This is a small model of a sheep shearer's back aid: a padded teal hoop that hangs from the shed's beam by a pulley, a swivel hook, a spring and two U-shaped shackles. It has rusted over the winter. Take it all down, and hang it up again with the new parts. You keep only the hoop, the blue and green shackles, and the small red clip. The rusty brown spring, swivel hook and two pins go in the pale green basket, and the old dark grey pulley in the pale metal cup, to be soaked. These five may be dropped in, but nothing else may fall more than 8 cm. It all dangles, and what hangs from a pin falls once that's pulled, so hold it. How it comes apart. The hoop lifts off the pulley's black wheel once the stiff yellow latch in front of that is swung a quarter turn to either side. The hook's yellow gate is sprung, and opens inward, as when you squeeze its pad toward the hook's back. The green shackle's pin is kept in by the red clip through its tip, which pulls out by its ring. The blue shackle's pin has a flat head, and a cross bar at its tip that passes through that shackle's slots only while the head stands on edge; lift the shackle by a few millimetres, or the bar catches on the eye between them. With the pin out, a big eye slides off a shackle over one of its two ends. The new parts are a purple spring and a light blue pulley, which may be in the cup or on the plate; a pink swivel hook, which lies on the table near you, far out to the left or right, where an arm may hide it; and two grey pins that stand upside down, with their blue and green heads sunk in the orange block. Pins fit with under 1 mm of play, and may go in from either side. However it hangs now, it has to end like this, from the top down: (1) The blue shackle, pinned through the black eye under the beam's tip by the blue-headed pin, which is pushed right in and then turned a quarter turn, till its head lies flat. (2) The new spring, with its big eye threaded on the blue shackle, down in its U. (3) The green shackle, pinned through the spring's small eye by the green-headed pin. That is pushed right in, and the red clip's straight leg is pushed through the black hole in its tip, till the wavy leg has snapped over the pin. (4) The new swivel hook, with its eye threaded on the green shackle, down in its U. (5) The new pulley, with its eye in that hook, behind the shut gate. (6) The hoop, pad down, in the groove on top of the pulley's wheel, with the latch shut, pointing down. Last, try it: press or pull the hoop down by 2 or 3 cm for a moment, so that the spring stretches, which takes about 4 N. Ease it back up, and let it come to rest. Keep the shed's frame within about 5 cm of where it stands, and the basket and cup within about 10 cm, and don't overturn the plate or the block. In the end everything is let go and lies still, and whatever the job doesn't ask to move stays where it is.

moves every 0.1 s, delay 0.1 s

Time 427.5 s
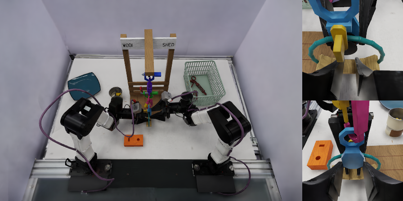C559 R501712357400510500500504600033 L501728356599514505505497400019

L501505502
R500501500 L501505501
R500502500 L500507500
R500503499 L500508498
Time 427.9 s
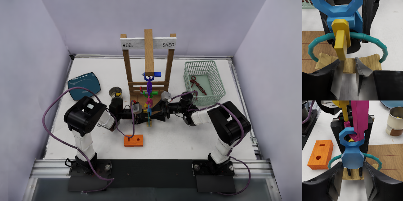C559 R501713356401510499500505600033 L502729357599512505505500400019

R500503499 L500509497
R500503499 L499509496
R501504498 L499510495496499500500
R501504498 L498511494495499501500
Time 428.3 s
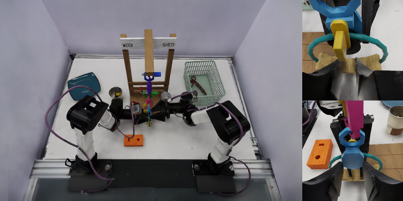C559 R501714357401510499500505600033 L502730357599511505505502400019

R501504498 L498510494495499501500
R501503498 L497510494495499502500
R501503498 L497510494495499502500
R501503498 L497510494494499502500
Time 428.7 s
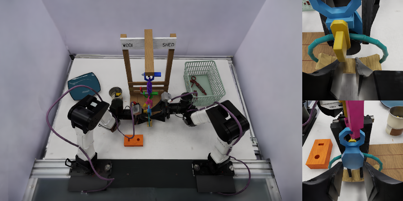C559 R501714357400510500500504600033 L502730357599510506505502400019

R501503498 L497510494494499502500
R501503499 L497510494494499502500
R501503499 L497509494495499502500
R501502500 L497509495495499502500
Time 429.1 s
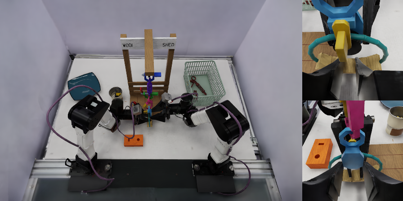C559 R501714356400510500500504600033 L502731357599511505505501400019

L497507496496500501500
L498505497
R499498501 L498504498
R499498501 L498503498
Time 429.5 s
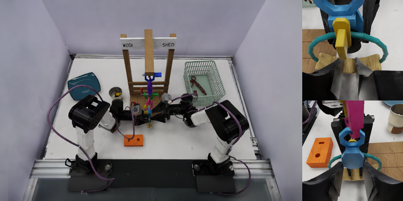C559 R501715356401510500500504600033 L502732356599511505505499400019

R499498501 L498503499
R500497502 L498503499
R500497502 L499502499
R500497502 L499502499
R499497501 L499502499
R499497501 L499502500
R499497501 L499502499
R500497502
R499497502
R499497501
R499497501502500501523
R499497502502500501523
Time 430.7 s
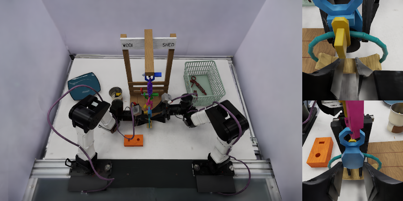C559 R501715356401511500500505600033 L502732356599512505505498400019

R500497502502500501522
L501497501
L502494503503500499500
L502493503504500499500
